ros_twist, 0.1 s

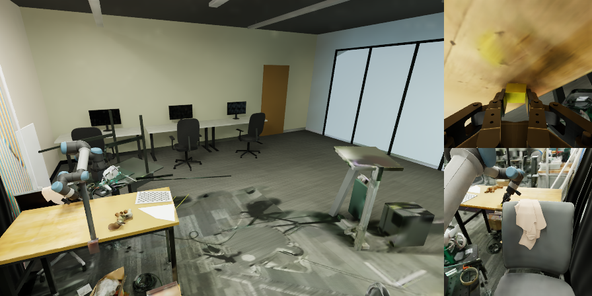R 455 561 5, -60 -1 -80, 3 -100 0, 25. Camera 1218 2457 1076, -80 -50 -33, -53 85 0

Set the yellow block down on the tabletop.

twist: {linear: {x: 0.000, y: 0.000, z: 0.000}, angular: {x: 0.00, y: 0.00, z: 0.00}}
gripper: {position: 0.000}
